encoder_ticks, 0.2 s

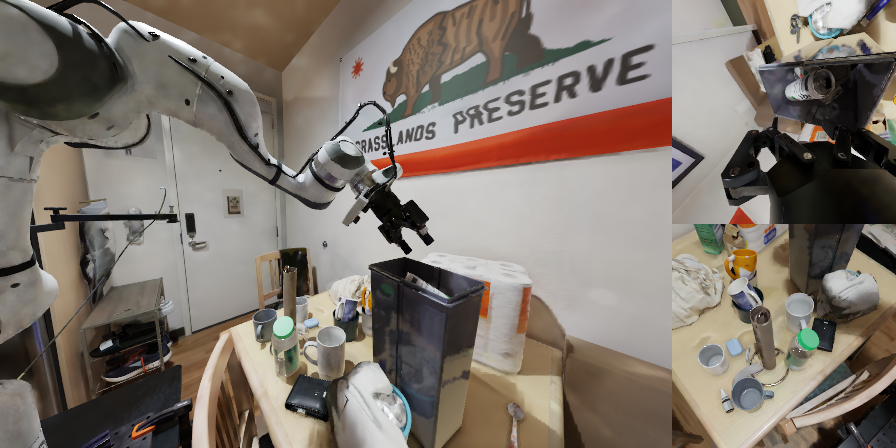R joints -10 13 1 -98 -43 127 26, 685 -229 416, 26 -59 -77, 34 80 -50, 78. Camera 250 -452 530, 62 78 -12, 78 -62 0
1930,2197,2055,936,1562,3495,2342,78

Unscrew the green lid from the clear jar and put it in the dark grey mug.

1938,2146,2068,945,1605,3441,2311,78
